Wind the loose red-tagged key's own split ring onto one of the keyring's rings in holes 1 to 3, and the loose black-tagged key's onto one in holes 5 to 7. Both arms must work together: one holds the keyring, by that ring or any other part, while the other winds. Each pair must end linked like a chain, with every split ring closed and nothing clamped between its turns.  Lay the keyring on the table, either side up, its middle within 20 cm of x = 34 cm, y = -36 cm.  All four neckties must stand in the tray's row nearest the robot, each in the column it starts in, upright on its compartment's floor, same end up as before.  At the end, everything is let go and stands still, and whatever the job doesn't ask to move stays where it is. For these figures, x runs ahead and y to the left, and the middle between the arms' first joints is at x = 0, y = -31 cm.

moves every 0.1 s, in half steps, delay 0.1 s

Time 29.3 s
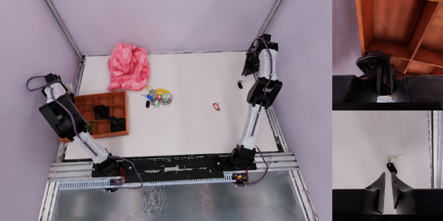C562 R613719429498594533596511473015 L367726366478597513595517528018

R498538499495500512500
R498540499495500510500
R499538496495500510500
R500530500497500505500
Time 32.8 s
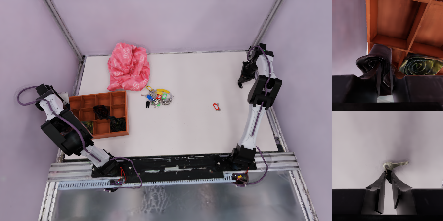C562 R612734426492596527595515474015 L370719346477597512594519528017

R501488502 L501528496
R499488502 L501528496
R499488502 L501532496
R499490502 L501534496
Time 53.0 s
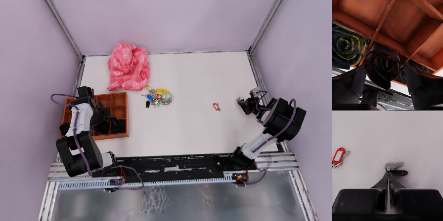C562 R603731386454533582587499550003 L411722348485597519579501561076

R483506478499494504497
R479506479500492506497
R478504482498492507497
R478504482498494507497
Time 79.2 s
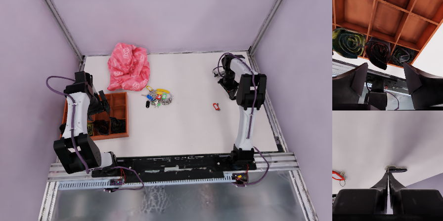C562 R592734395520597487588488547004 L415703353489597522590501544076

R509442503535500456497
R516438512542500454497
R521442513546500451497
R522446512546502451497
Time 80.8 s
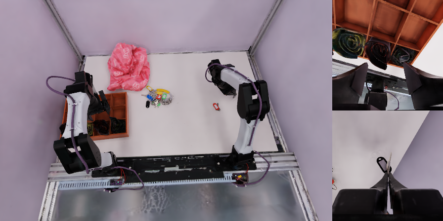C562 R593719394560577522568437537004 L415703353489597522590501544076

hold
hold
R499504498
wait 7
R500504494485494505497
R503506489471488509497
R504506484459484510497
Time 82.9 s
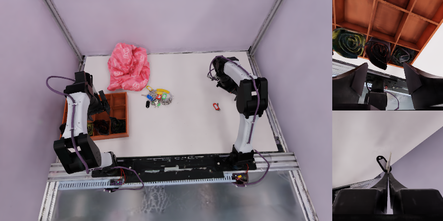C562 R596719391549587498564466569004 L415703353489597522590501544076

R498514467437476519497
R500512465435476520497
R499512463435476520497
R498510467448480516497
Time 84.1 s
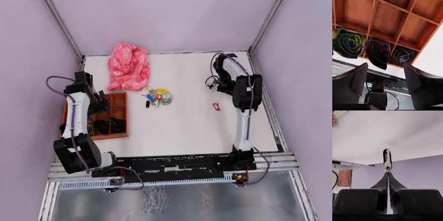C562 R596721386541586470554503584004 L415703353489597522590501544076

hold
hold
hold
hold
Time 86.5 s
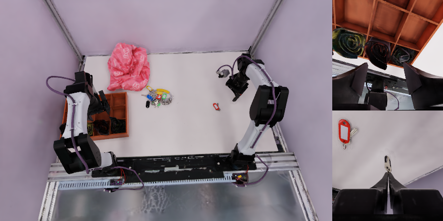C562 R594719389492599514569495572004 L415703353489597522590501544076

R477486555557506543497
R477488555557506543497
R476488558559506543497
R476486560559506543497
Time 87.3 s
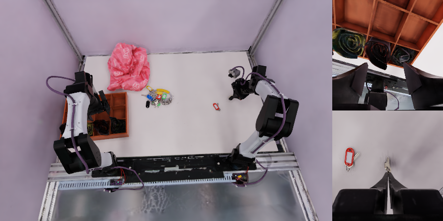C562 R592723394464578551579496561004 L415703353489597522590501544076

R479466561563506543497
R480466556563506541497
R480466550561506542497
R481462548561506542497
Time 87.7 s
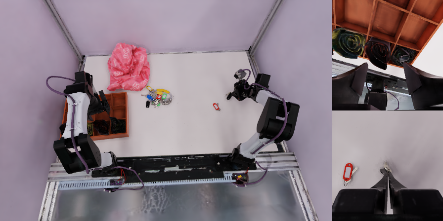C562 R590724398456559568584500554004 L415703353489597522590501544076

R486456550565506541497
R488456550564504539497
R489458539552500528497
R491450532543498516497
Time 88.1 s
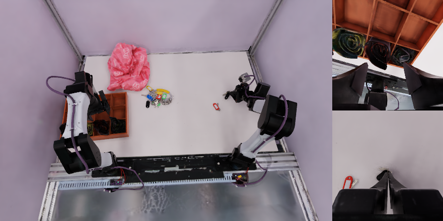C562 R589726402453537580587507548004 L415703353489597522590501544076

R493442525535496506497
R495450516528494502497
R494466506519494500497
R492474502515494500497
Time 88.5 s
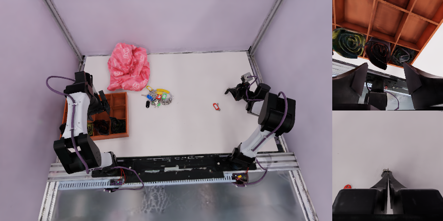C562 R589722405452528583587505549004 L415703353489597522590501544076

R494480502515496500497
R499482502512498498497
R501484504510498497497
R504488505508500498497
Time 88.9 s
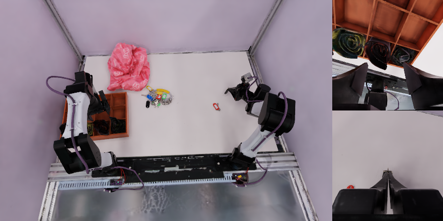C562 R588720404450524583586503551004 L415703353489597522590501544076

R503492503
R503496503
hold
hold
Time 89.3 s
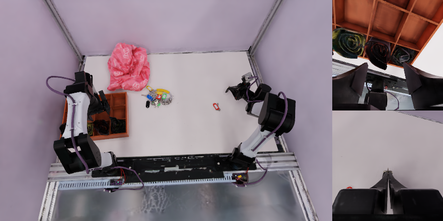C562 R588719405450522584586501551004 L415703353489597522590501544076

hold
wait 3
R507510488 L522502516502516499460
R514520477 L545506530504532499460
R519526467 L564508545506548498461
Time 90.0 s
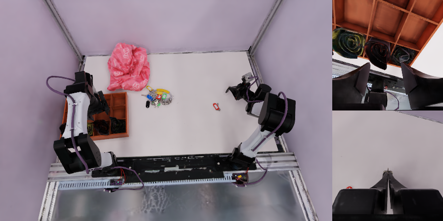C562 R589720404451523584587503550004 L417703353489597522591501541038

R519524465 L574510557508554498489
R515522466503496497497 L573514561507556496493
R513522467505494494497 L572512566509556495500
R513526467505492494497 L573506568513558496500
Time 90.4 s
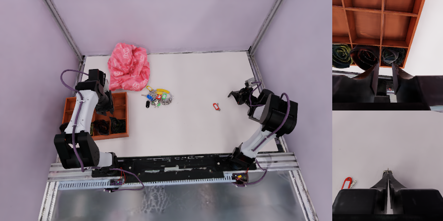C562 R593723398453523585588504548004 L428706359497597524599499515028

R514530464503492497497 L576502571515558495500
R512534463501492498497 L577500573515558495500
R511534461501492498497 L579500574515560495500
R510528464503492497497 L579502574515560495500
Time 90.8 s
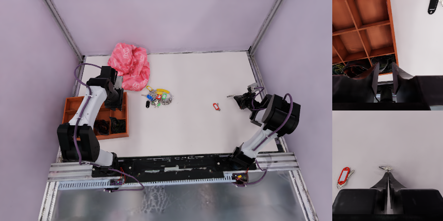C562 R597727393453523585588504548004 L438707366506596528599498488028

R510526464505492496497 L580504570515560493500
R506522471505492496497 L582502569515560493500
R502518479503492497497 L584502569515560493500
R498512486503492497497 L586502570515562493500
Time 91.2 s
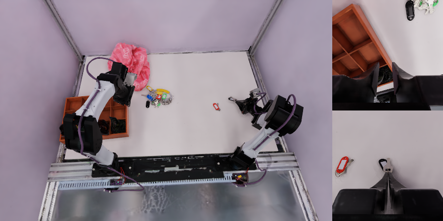C562 R599731388453523585588504548004 L449708374515595528592497462028

R496510489503492497497 L588504567515562493500
R494512487502494499497 L588504567512562492500
R494514487500494500497 L589504565512562492500
R494516487500494500497 L588504563512562492500
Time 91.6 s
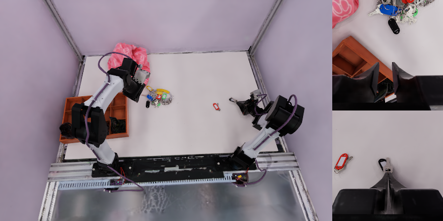C562 R600731387452523585588502548004 L459710382524593526578498438028

R496514489502494499497 L589506559512564492500
R495512489 L590506556512564492500
R493510492 L590506556510564493500
R492506494502494499497 L591508552508564493500
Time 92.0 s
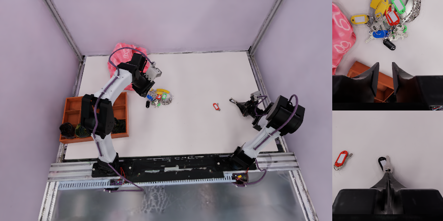C562 R600732386452523585588503548004 L470711391532592524558501419028

R493504496502494499497 L589510544506564494500
R493506496 L586514536505564494500
R493506496 L585514533503564495500
R495506497 L574520530500558494500
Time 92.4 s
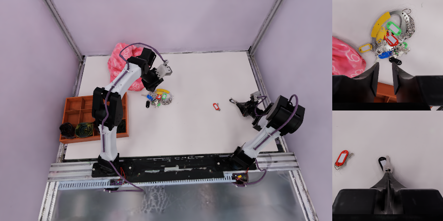C562 R600732386451522584587502549004 L482712400539590519534505406028

R497502497 L563526529498552494500
R498500499 L536542522494536495500
L518550524495524497500
L509542508493516498500
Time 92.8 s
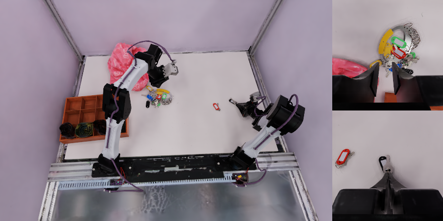C562 R600733385450522584586501551004 L488716406542590513516507402028

L502536514494510495500
L500530521496508495500
L499530525496506493500
L498528520496504495500
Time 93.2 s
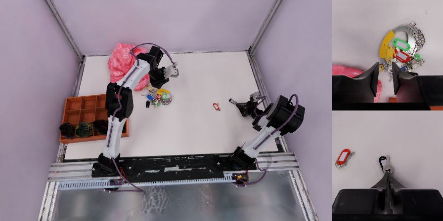C562 R600733385450522584586501551004 L488720409542590512513507401028

L498528513494504495500
L501524510494504495500
L502522512496504493500
L501524510494502494500
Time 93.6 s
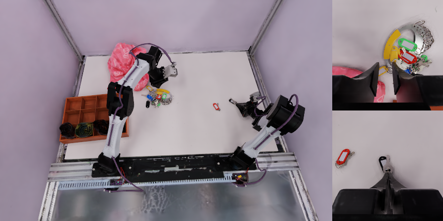C562 R600733385450522584586501551004 L487723411542590511512507401028

L499524511494502494500
L500524513494502495500
L501522510494504495500
L503518503494504495500
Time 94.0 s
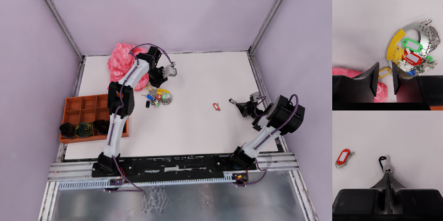C562 R600733385450522584586501551004 L486725414542590511513507401028

L502514499494504495500
L503510497494502494500
L503510497494502494500
L503510497494502494500
L503510497494502495500
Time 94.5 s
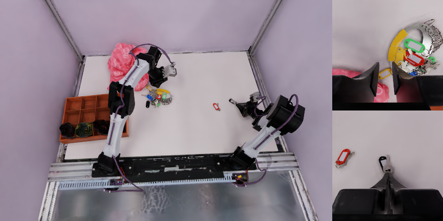C562 R600733385450522584586501551004 L486726414543590511512506401028

L503508497494502495500
L503506497
L501502496
L501500498
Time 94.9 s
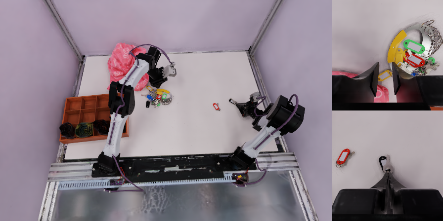C562 R600733385450522584586502551004 L487727413545589508512504401028

hold
hold
hold
R502500499500500500514 L503506495500502500500
R502500501500500500512 L505516490498504501500
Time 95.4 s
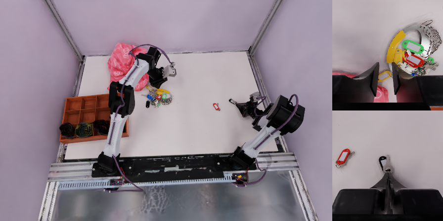C562 R600733385450522584586502551004 L487727413545589508511503401028

R501500502500500500511 L509522487498506501500
L510528484496508501500
L509524489498506501500
L508520493
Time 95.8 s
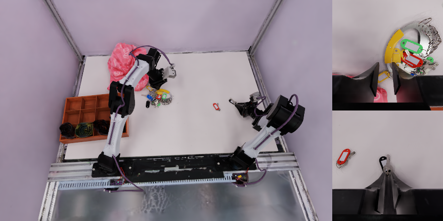C562 R599733385450522584586502551015 L486729412545589506509502400028

L508524493
L509524495
L510520499
L511520501
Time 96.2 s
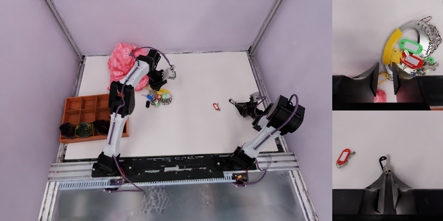C562 R599733385450522584586502551015 L486731412545589505509501400028

L510522497
L510524497
L510524497
L510518499
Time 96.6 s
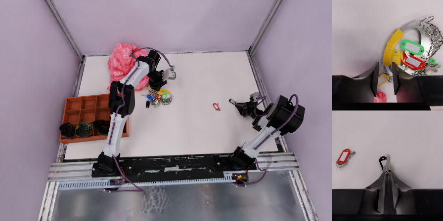C562 R599733385450522584586502551015 L486732412545589505509501400028

L510518497
L510516497
L509516495
L509514495
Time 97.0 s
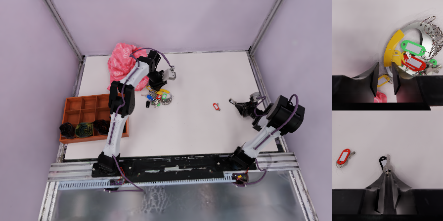C562 R599733385450522584586502551015 L486732412545589506509502400028

L509514495
L508510498
L508504500
L508504498
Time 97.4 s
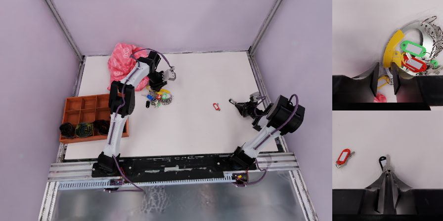C562 R600733385450522584586502551015 L487734412545589505509502400028

L506504498
L505504496
L505504496
L503504497
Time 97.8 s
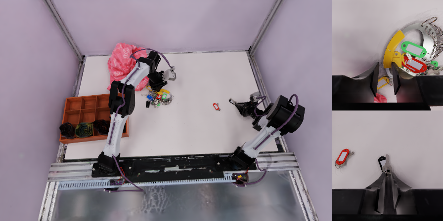C562 R600733386451522584586502550015 L487734412545589506509502400028

L501504498
L499504498
L499504496
L497504497
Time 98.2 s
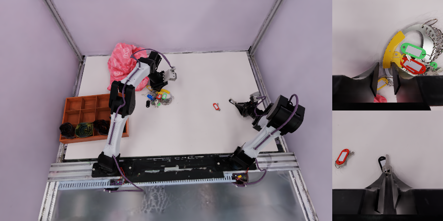C562 R600733386451522584586501550015 L488734412546589506508503400028

L497504497
L497504497
L497504497
R501494496 L495504497
R500490492 L497506497
R501482489498500499500 L496506495
R500478487495500497500 L496508495
R500476487494500495500 L496508495
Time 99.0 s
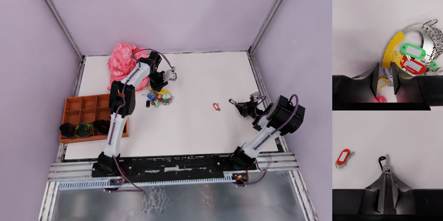C562 R599732385450523584586504550015 L488734412546589506508503400028

R503476491493498492500 L496508495
R506480492491498490500 L496508495
R505480490489500491500 L496508495
R503480489488500489500 L496508495
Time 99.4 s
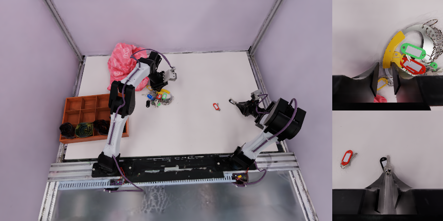C562 R600729384451527583586503550015 L488734412546589506508503400028

R500488487491500492500 L496508495
R499494490494498494500 L496508495
R500498492 L496508495
R499496496 L496508495
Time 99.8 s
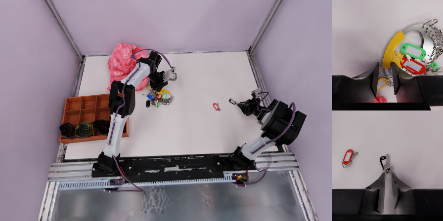C562 R600728383452532581587505549015 L488734412546589506508503400028

R500492500503498495500 L496508495
R501488502505498494500 L496508495
R501488502505498494500 L496508495
R502490501505498494500 L496508495
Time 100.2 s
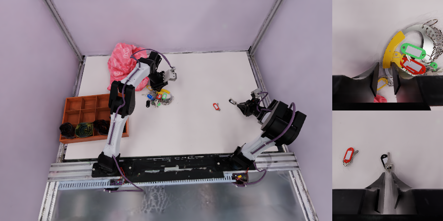C562 R600728383452533581587504550015 L488734412546589506508503400028

R501494502 L496508495
L496508495
L496508495
L496508495
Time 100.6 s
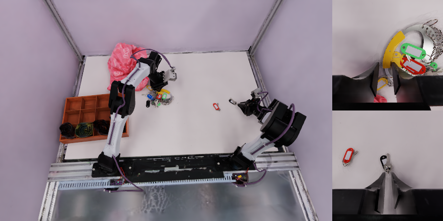C562 R601727383452533581586501550015 L488734412546589506508503400028

L496508495
L496508495
R491488490488500495500 L496508495496500501473
R482474482478500488500 L496508495496500501473
R473462475467500481500 L493508498499498502482
R467460468460500479500 L491508499499498502484
